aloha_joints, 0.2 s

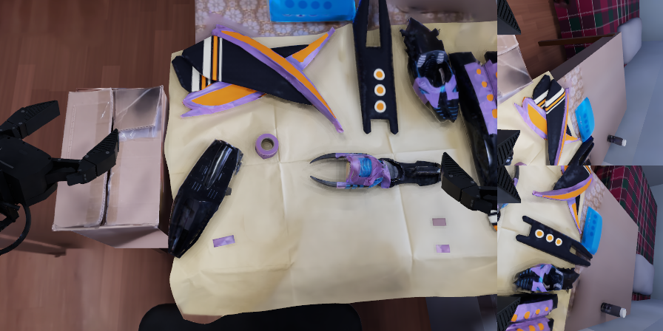R joints 28 -11 -34 -156 -6 67 43, 377 -336 168, 79 23 -57, 28 -96 1, 108. L joints 18 20 23 -144 16 61 -37, 429 242 163, 76 -43 -49, -46 -89 8, 108. Camera 152 4 794, 29 0 -96, -1 -100 0
[0.310, 0.343, 0.403, -2.507, 0.277, 1.066, -0.643, 1.00, 0.488, -0.186, -0.599, -2.716, -0.101, 1.169, 0.746, 1.00]

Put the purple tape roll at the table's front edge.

[0.155, 0.370, 0.218, -2.428, 0.311, 1.052, -0.646, 1.00, 0.488, -0.186, -0.599, -2.716, -0.101, 1.169, 0.746, 1.00]
